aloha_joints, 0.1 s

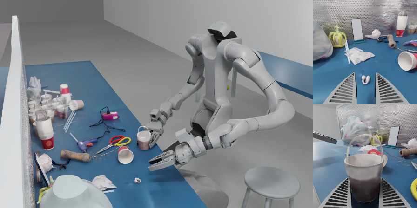R joints -114 -29 -20 -115 13 0 13, 178 18 26, 72 66 -23, 67 -74 -3, 63. L joints 116 36 -25 -118 -29 26 -31, 268 324 87, 82 -39 -42, -43 -90 -1, 43. Base. Camera 773 1458 818, -39 -85 -34, -91 42 0
[2.027, 0.621, -0.431, -2.056, -0.510, 0.460, -0.537, 0.36, -1.982, -0.509, -0.341, -2.003, 0.220, -0.006, 0.234, 0.53, 0.000, 0.000, 0.000]

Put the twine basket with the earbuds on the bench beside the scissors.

[2.008, 0.621, -0.405, -2.031, -0.498, 0.448, -0.534, 0.37, -1.982, -0.509, -0.341, -2.000, 0.220, -0.004, 0.236, 0.50, 0.000, 0.000, 0.000]
